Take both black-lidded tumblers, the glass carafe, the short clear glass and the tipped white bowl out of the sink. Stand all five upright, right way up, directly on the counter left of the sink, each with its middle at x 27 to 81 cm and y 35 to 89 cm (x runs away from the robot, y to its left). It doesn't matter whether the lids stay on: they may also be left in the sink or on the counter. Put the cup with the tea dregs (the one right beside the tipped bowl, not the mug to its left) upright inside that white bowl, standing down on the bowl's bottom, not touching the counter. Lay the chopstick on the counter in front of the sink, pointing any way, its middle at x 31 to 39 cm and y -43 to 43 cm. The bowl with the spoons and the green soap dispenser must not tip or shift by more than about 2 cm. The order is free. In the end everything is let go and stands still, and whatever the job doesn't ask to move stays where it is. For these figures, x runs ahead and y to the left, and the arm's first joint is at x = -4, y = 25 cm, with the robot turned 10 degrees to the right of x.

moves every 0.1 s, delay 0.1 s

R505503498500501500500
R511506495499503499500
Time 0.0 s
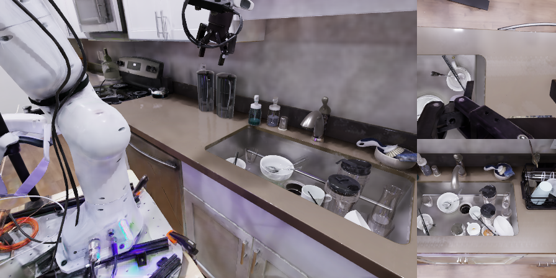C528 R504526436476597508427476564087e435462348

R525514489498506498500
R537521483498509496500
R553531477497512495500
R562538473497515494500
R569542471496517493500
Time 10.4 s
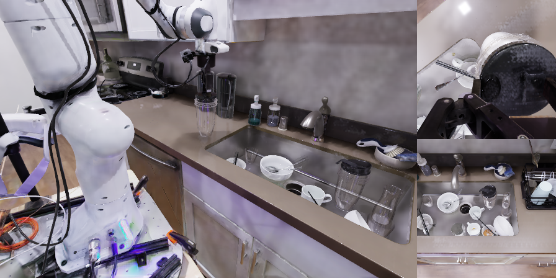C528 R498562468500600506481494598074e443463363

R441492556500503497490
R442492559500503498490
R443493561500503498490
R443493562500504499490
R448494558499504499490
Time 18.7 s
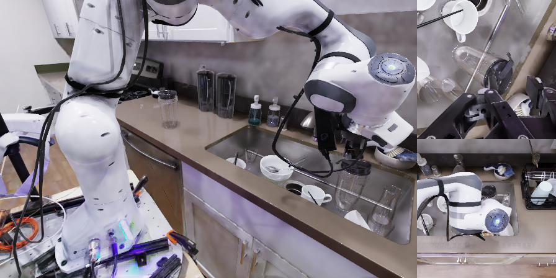C528 R615586388532578554513440579039e488483368

R567541517
R552531515
R541521512503501501500
R529511509503501501500
R519505507503502501500
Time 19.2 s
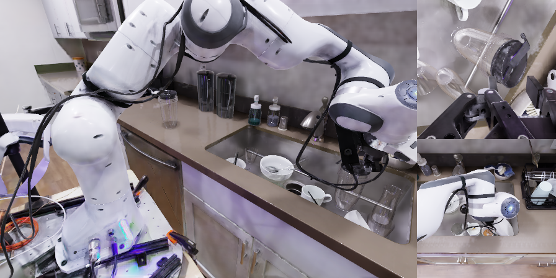C528 R633598391532579553511442581039e503500372

R513502506503502501500
R508501506503501501500
R506501505503501501500
R505502505503501501500
R505503504503501501500
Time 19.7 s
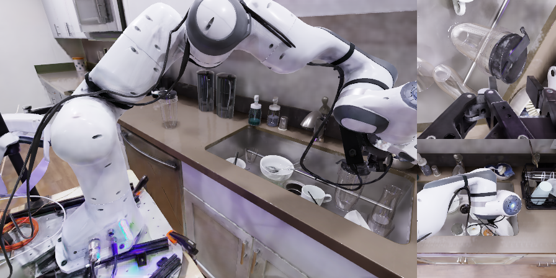C528 R636598392532578553511441580039e505503371

R504503503
R502502501
hold
hold
R499498501
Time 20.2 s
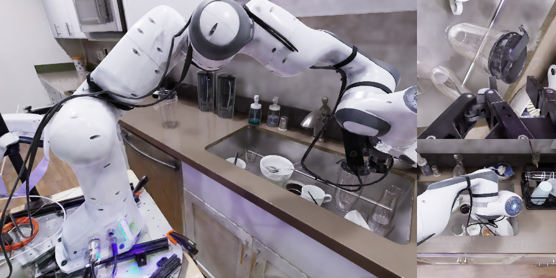C528 R637599392532577555512439579039e506505371

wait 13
R501505503
R503511506
R507522512500501501500
R512532516
R516535516
R519534514
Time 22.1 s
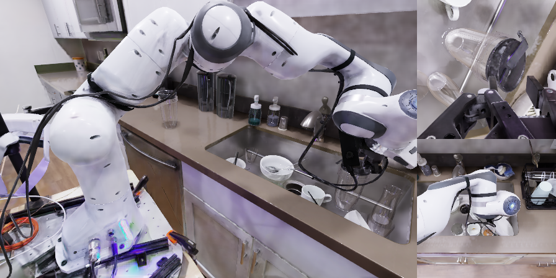C528 R636603396530577556513439578039e507507371

R522529512498502499500
R522525510498502498500
R522522509498502498500
R521520508498502497500
R519516504498502497500
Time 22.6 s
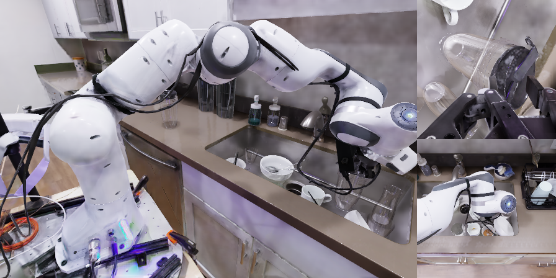C528 R639611401529578556513439578039e510515373

R516512501498502497500
R514508499499502498500
R513506498499502498500
R513505498499502498460
R512505497499502498460
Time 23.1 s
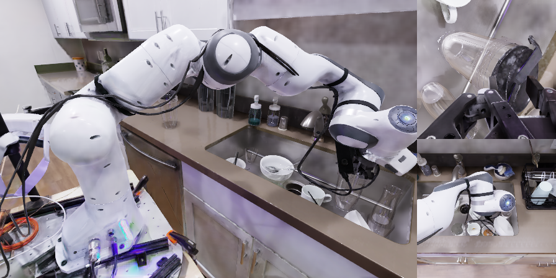C528 R640613403529578555513439578038e511518373

R510506498499502498463
R507505499499501499473
R504503500500501499484
R501501501500500500489
R500501501500500500490
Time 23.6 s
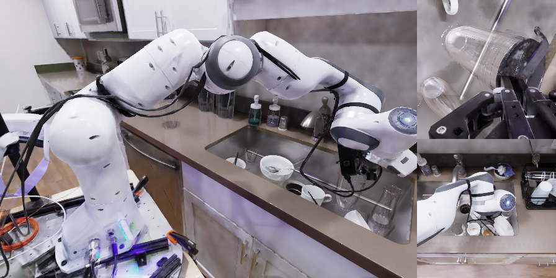C528 R643615402531578554514440579010e512520373

R499501500500500500490
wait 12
R497494499
R496487499
R493469497
R490450496
R484425494
R479406493
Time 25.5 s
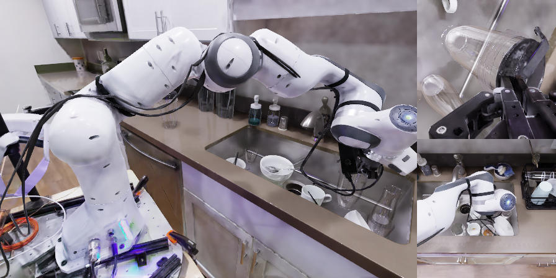C528 R643611401532578554513440579010e511517373

R464399488
R449401483502499504490
R432413475503498506490
R420424470504498508490
R410433472504498508490
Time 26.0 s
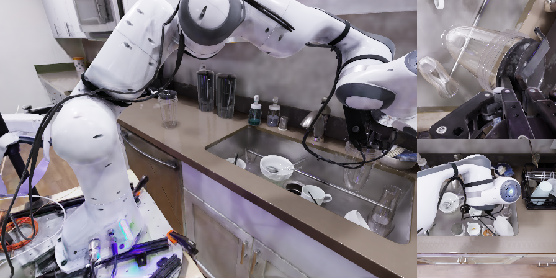C528 R635581396533578553512441580010e500496371

R404438478505497508490
R399444496505497507490
R396450512505497506490
R397460532505498505490
R402469544504499503490
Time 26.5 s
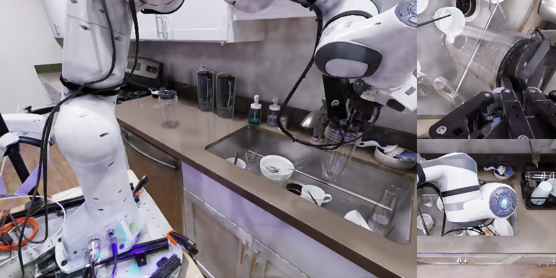C528 R608564391526580555513441579010e478475363

R408477553503499502490
R414483556503499501490
R419485557
R423485555
R427485555
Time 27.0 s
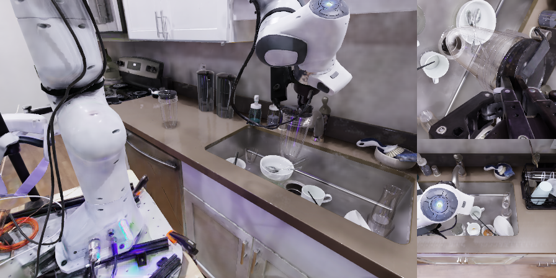C528 R578561413522579556512440579010e456465356

R430485556502501500490
R434485558
R438486559502501500490
R442487561
R445488562503501501490
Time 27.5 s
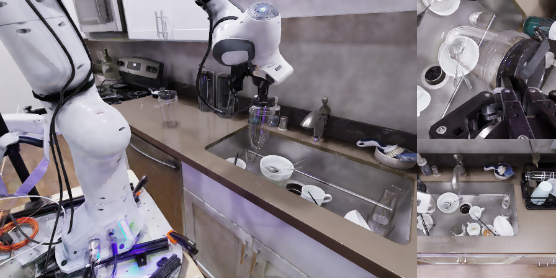C528 R553560439522579557510440580010e445463352

R448489563
R451489565
R453490566
R455491568501502501490
R457494570
